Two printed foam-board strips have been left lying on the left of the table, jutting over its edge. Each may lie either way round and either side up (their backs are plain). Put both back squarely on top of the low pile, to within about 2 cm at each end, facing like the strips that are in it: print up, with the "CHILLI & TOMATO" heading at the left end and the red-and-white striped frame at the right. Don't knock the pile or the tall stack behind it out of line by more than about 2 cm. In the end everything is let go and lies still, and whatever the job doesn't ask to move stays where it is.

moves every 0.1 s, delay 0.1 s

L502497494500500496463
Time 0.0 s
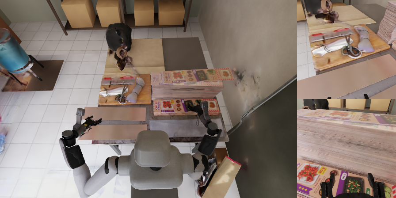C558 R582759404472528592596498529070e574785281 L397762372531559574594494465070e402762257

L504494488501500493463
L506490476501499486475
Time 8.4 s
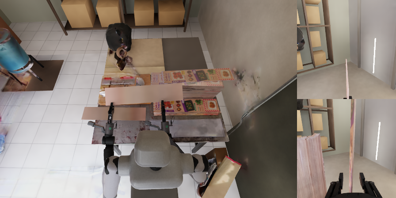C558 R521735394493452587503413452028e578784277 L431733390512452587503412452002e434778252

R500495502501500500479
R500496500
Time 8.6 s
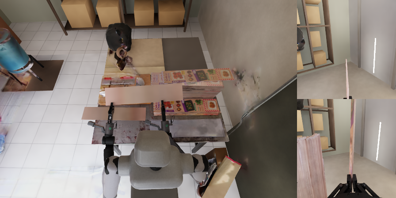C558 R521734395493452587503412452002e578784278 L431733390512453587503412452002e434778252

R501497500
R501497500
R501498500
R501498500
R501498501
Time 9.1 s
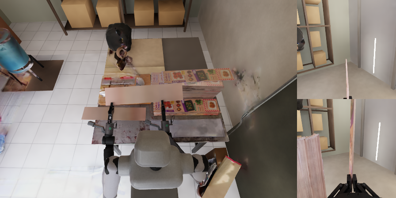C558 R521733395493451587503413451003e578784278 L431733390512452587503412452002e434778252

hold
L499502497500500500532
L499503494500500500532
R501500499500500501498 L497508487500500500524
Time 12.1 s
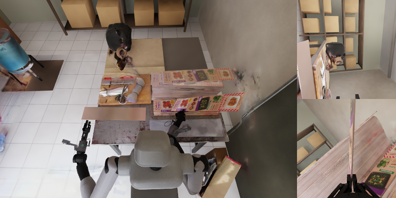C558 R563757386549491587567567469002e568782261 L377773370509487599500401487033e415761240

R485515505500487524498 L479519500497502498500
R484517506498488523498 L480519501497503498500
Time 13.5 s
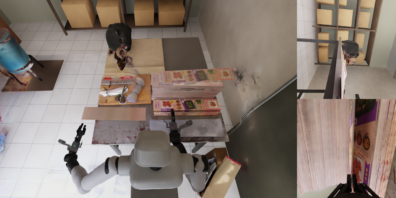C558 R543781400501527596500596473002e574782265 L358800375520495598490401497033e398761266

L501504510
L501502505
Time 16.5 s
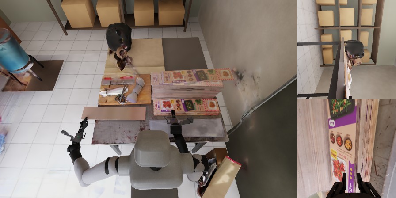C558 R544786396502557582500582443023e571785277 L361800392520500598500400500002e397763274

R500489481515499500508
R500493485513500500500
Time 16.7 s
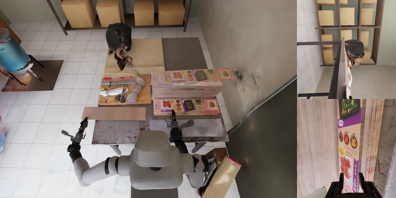C558 R544781392501543590500590457033e574783266 L361800392520500598500400500002e397763274

R500498491507500500500
R500504495
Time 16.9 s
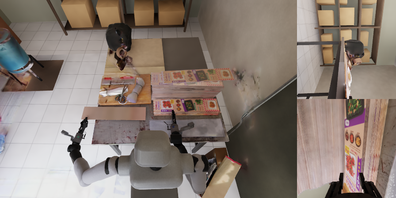C558 R544780391502537593500593463033e575781261 L361800392520500598500400500002e397763274

R500502498
hold
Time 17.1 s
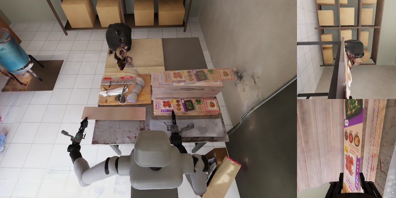C558 R544780390501537593500593463033e575780260 L361800392520500598500400500002e397762274

hold
hold
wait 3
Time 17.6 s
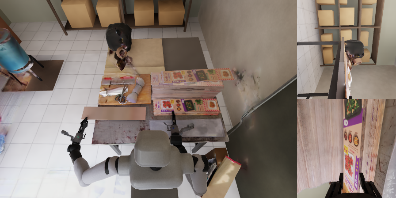C558 R544780390501537593500593463033e576780260 L361800392520500598500400500002e397762274

R498499501501497499500 L500497500
R496498501503494498500 L500493500
R492496502507488496500 L501484500
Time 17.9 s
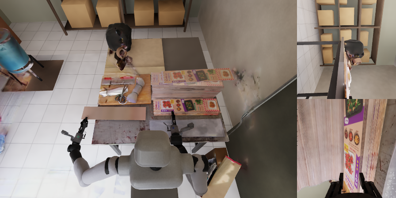C558 R543780390499536593502593464033e577780259 L361799392520500598500400500002e397762274

R488496502510483494500 L502477500500501501498
R487496501512478492500 L511466500503504503498
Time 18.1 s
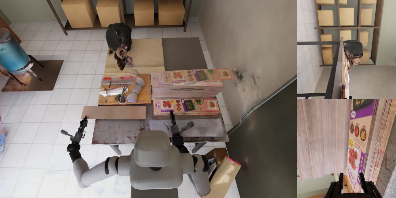C558 R539777391486528595510596474033e584777258 L362794392520500598500400500002e396761271

R485496501514475490500 L518459501505507504498
R487495501515475489500 L529452502507511505498
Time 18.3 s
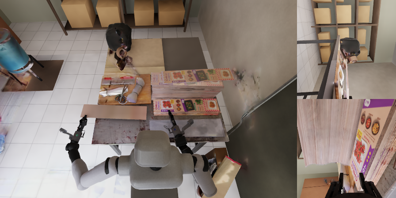C558 R536776391474521594517597483033e590774258 L364788392524497597502400497002e396760269

R487495500514475490500 L536448502509513506498
R487492499514475489500e529486520 L541446502511514507498
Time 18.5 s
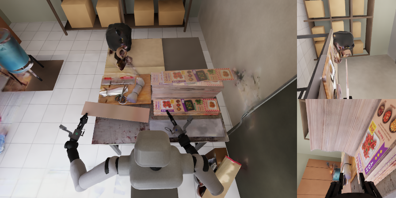C558 R532774391457513589525597498033e598770261 L371778392532493595504401491002e394757267

R487489499514475489500e525488525 L542447501512514507498
R487485498514475490500 L543447501513515507498
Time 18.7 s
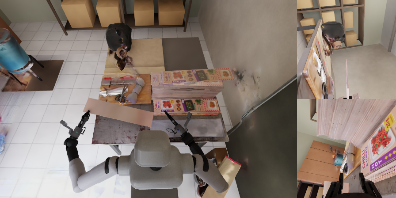C558 R527772389438507578532593517033e606766266 L381764392544485589508403479002e393755266

R488483497514475489500 L544447500513514507498
R488481496514475489500 L544446500513514507498
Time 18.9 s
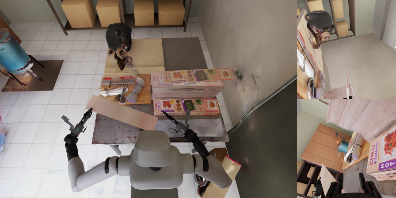C558 R523769388424505565534588532033e611764273 L390754392554479582510405469002e392754267

R488479494514474489500 L545445499514514507498e489487508
R488477491513474489500 L545446498515513508498e489486510
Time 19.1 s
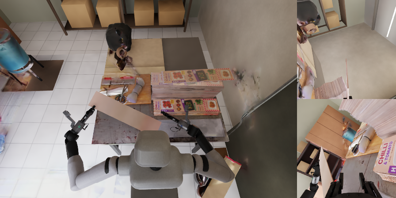C558 R521766386416506553533584543033e614761278 L397746391560475576510408462002e390752268

R489474490513475489500 L548450497514513508498
R489470487513474490500 L548450495515513508498
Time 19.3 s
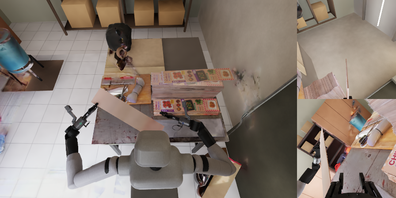C558 R517761381406510532528576559033e617757289 L409733390570470565511415449002e388749271

R489467485513473490500e498489548 L548449494516513508498
R490462482512473491500 L548449493517512508498
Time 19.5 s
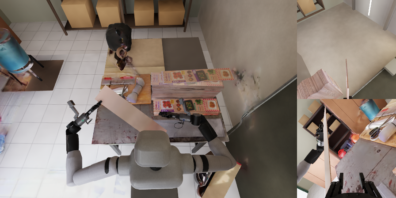C558 R515757378403514518522570567033e618755296 L417725389576468557510420441002e387748273

R490457479511473492500 L549451491518512509498
R492460479510476493500 L545457491516510508498
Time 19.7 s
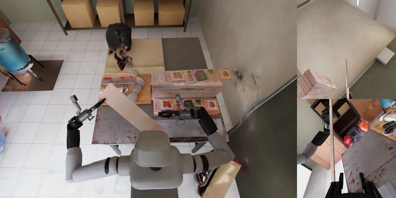C558 R513748371403522494509563577033e617751308 L429713387584466543508431428002e385746278

R493462481509479494500 L539462492514508507498
R495473486506486496500e499472528 L527474494510506505498
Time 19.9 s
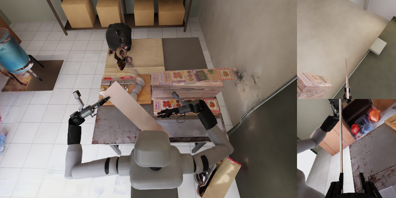C558 R512742366406527480499559581033e616747315 L437706385587466535507438422002e384744282

R496480492504491497500e502474519 L518482495507504504498
R500492497502496497500 L508492498503501502498e502504507
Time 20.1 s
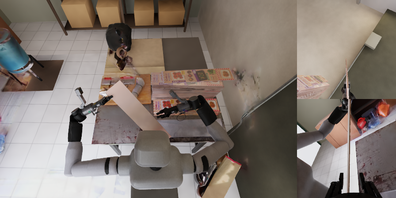C558 R510738364407528475495557582033e616743319 L440702384589466531506442419002e384743284

R500496501 L503496499e502505504
hold
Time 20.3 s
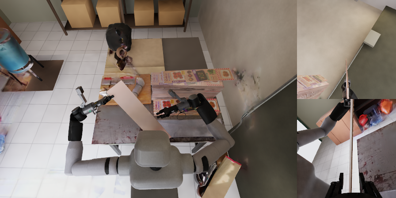C558 R510737364408530473494556583033e616741321 L442701383590467529506443418002e384743285

hold
hold
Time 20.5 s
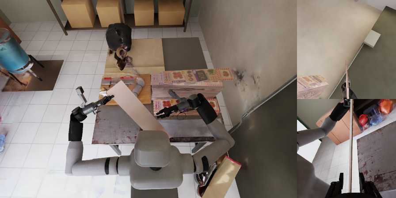C558 R510737364408530473494556583033e616741321 L442701383590467530506443418002e384744285

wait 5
R496500499
R491501498
R483502493
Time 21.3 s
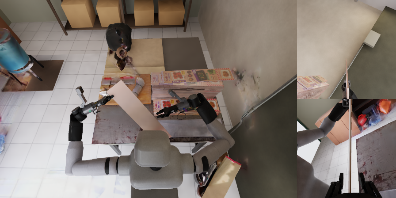C558 R509737365408531474495556583033e615741321 L442701383589467530506443418002e384744285

R478504491499498500500e496499507
R480504491e498495507
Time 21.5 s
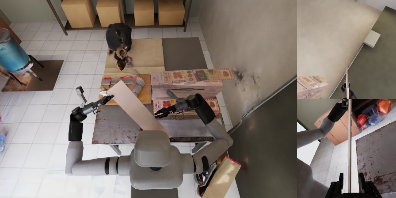C558 R506737364408530474495556582033e615742322 L442701383589467530506443418002e384744285

R485505494
R491502495501500500466
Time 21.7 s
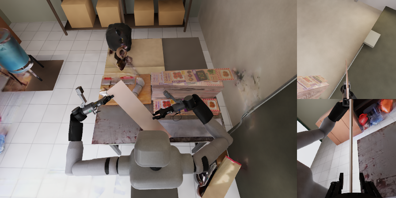C558 R502739363409531473495557582033e614741324 L442701383589467530506443418002e384744285

R495500496500499501466
R498500498500499501480e503494500
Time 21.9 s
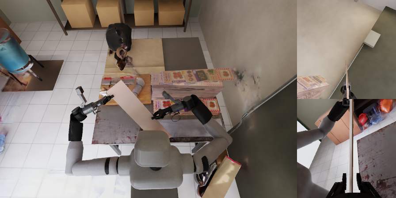C558 R501739362409531473495557582011e614741324 L442701383589467530506443418002e384744285

Re503493500
hold
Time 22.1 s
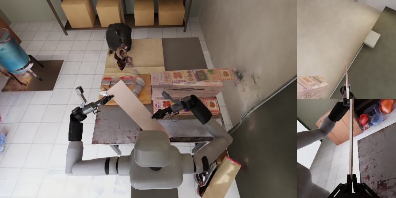C558 R501739362409530473494557582002e614740324 L441701383589467530506443418002e384744285

hold
hold
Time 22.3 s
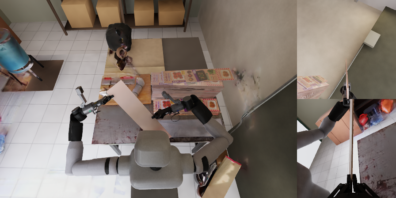C558 R501739362409530473494557582002e614740324 L441701383589467530506443418002e384744285

hold
hold
hold
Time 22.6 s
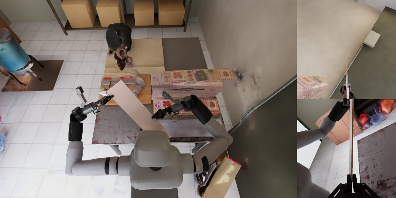C558 R501739362409530473494557582002e614740324 L442701383589467530506443418002e384744285

hold
hold
